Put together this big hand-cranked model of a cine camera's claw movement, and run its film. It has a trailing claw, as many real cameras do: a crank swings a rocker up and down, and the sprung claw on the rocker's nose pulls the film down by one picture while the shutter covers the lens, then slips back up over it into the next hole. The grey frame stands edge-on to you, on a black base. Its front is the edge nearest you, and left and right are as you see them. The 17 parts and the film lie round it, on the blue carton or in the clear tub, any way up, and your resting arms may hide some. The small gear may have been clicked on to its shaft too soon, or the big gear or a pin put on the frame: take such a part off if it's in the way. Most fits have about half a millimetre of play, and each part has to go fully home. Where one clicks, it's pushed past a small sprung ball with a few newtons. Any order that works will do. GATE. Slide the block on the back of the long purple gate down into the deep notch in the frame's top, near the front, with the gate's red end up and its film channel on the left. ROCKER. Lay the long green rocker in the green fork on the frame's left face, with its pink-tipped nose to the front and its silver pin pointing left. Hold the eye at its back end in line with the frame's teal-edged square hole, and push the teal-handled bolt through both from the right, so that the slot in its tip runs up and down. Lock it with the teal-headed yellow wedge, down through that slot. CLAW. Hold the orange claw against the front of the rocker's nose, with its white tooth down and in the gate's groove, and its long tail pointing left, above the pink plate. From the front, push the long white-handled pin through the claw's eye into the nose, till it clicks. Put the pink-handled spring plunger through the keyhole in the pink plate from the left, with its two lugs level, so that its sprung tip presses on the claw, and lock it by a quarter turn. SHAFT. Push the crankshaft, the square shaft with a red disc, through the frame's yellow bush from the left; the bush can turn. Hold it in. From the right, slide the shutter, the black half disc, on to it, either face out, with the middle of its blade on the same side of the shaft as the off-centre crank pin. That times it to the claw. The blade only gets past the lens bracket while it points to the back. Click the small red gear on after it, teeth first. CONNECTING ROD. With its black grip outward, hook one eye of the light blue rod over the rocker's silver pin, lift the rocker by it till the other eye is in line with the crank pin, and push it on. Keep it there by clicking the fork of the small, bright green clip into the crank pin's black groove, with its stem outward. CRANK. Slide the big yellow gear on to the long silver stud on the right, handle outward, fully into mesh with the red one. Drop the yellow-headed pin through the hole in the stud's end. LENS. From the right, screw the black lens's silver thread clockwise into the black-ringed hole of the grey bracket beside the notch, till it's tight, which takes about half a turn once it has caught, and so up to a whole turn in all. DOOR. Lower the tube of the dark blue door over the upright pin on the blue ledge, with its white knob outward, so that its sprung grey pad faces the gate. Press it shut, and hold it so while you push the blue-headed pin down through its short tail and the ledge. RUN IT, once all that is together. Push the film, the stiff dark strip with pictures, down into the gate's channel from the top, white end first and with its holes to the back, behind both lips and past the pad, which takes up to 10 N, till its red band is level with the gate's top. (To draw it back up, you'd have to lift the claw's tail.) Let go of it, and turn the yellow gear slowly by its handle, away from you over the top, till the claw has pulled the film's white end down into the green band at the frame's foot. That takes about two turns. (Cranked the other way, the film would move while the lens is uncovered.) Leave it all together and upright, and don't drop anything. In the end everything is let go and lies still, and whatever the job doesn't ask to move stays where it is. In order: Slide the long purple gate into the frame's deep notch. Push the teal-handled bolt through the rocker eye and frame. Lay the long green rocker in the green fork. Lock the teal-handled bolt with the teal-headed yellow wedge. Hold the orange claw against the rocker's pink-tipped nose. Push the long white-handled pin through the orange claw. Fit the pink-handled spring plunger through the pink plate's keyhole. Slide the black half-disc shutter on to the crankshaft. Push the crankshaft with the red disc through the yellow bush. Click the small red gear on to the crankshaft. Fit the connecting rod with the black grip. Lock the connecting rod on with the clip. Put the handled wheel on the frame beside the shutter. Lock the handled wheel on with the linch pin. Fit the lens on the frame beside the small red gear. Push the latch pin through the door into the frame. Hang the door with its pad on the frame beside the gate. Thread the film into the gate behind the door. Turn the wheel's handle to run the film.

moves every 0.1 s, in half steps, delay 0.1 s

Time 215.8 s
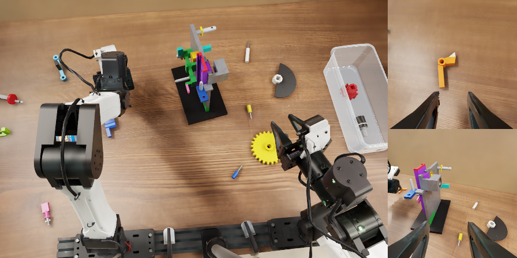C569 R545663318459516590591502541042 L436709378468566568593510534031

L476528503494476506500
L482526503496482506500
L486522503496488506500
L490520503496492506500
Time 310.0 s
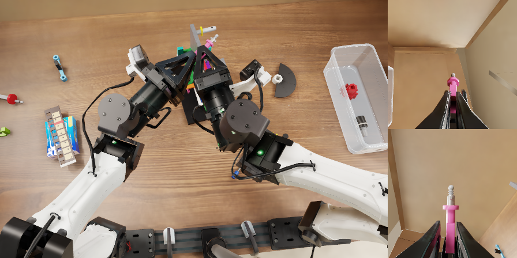C569 R501631341471492595517598513018 L496632342569477568481403487007

R527516439
R534524460501506486500 L476486507506502500494
R541536482501506474500 L453470514514504503494
R542544496502506464500 L437454517520508505494
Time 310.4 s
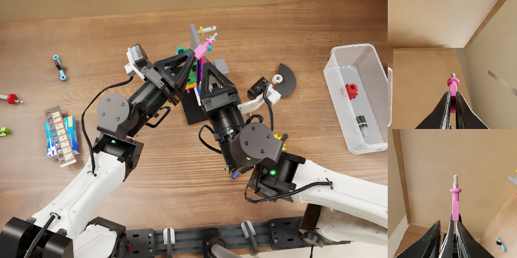C569 R505631333470491595518597515018 L492629343568474569481403483007

R528538499502504470500 L460466506514510505494
R528538499504502468507 L464470500514516507494
R528542497504500464507 L458466500518518507494
R532544494504498460500 L446458507520518507494
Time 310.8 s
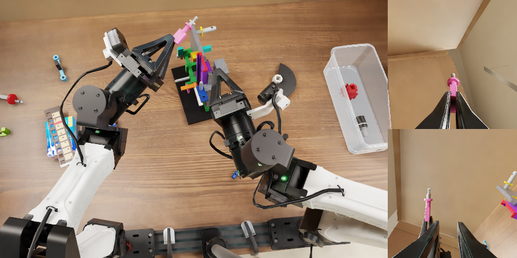C569 R510634331471492595531594517024 L483621346569467564482406472007

R530542492504496458500 L446458505518520509494
R528546493504494458500 L446462505514520509494
R526546493504494458500 L446464505514520509494
R526548491504494456507 L451508515498516508494
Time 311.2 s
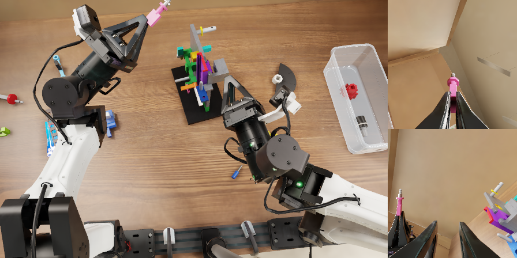C569 R516638329468495595546586520024 L472611348573459554483412456007

R529548489504492454507 L456552528482512505494
R526546491504494458500 L467568526476508503494
R524544493506494460500 L471574525474506503494
R522548493504492458500 L471580519474502501494
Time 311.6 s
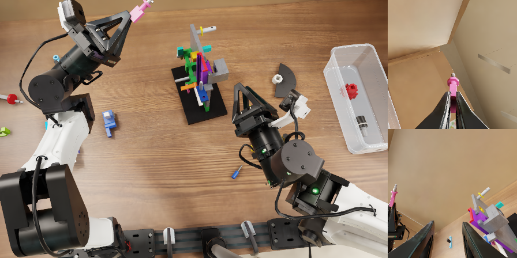C569 R521641327466497594560576525031 L465617353576464554483409463007

R524550493504494456500 L469594520472500501494
R524546491504492458508 L467608518468498498494
R525546489504492458508 L467612516466498498494
R523548489504492458500 L467610512468498496494
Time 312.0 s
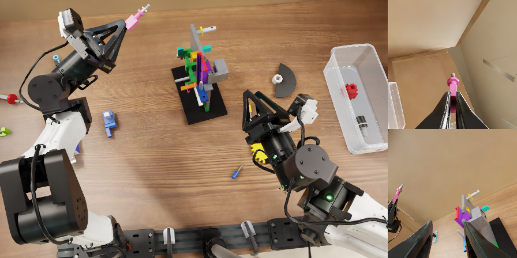C569 R527645325464500593573563528038 L460630357575470559483405474007

R523548489504492458500 L468608506468498496494
R522548491504492458500 L468612502466498496494
R524548491504492460500 L468610496466498496494
R523546489504492460507 L470610492468500494494
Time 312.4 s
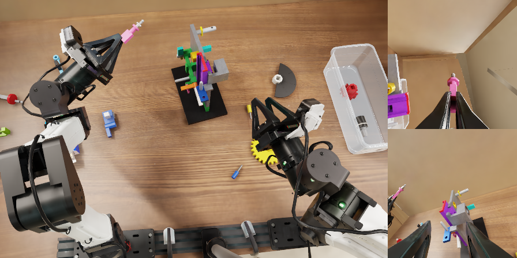C569 R533650324463503593582548531038 L455643359573478565481403487007

R523546489504492460507 L471610486468500494494
R523546489504492460500 L471612484466500492494
R523548489502492460500 L473608477464498490494
R521546489502490460500 L475606473466498490494
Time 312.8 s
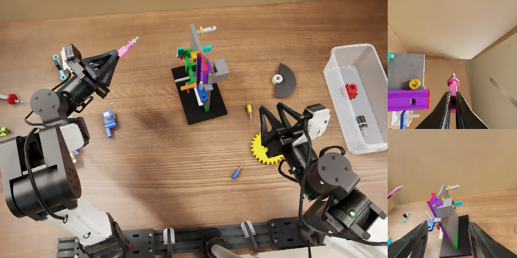C569 R538654322463507592589531534044 L450658358571485569479402500007

R521544489504490460500 L478604469466500490494
R525548487504488458500 L486606467468502492494
R527552485504488454500 L494608466472506495494
R515544487504488462500 L500588468478508497494
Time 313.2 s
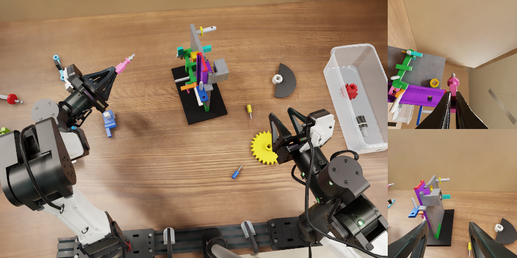C569 R545659320465512593593512534044 L447673356569492572474404514007

R497532490501486474500 L523568477494518508494
R490526495497488486500 L547550484509526518494
R494526498494492492500 L559548491519534525494
R496524500494496496500 L564540495527538529494
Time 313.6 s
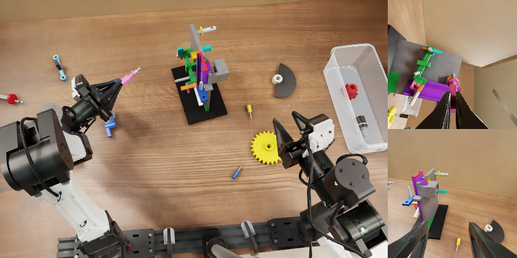C569 R545660319462513591592502539044 L451682355576496565480403517007

R496524500494498498500 L560540495531538528494
R498524502494498498500 L561542491533536528494
R500520502494500498500 L561544487533538524494
R500514500 L559540485535538524494
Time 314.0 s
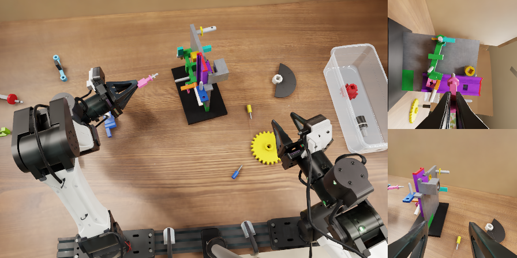C569 R545662319461515591592501540044 L461687357586498550495400504007

R500508500 L539532484525528515494
R500504500 L535528480525526513494
L533528482523524511494
L535530482521524511494
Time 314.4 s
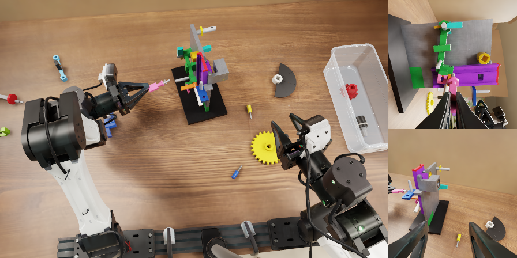C569 R545663319461516591592501540044 L467691357592499539502400491007

L527524483518520509494
L523518485512516507494
L521516487508512504494
L523514487508510502494
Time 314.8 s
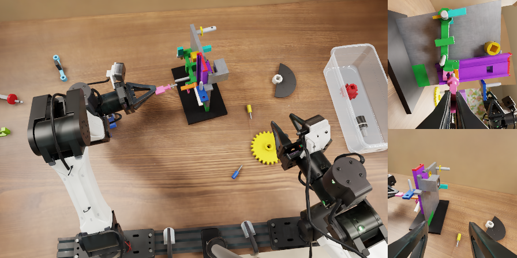C569 R545663319461516591592501540044 L471692356595499532505401484007

L521514489506510502494
L520516491502510502494
L518514491502510502494
L515512491504508502494
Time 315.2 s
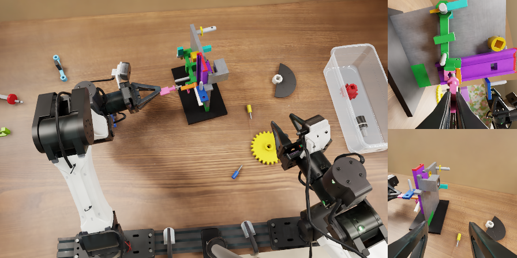C569 R545663319461516591592501540044 L474693357596499529506402480007

L509512488502506500494
L505514488
L503514488494504500494
L503510490492504500494
